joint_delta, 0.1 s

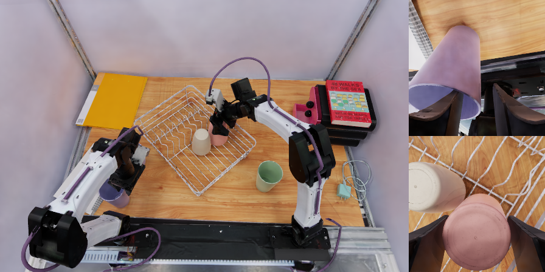R joints 26 114 89 -30 -34 -36, 402 -24 126, 18 72 -67, 96 -27 -3, 70. L joints -13 66 49 -73 -6 7, 135 296 116, 4 9 -100, -34 -93 -10, 33. Camera -167 9 974, 52 2 -86, 1 -100 -1

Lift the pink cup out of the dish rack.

R495483607383495495460 L495420511484502501501
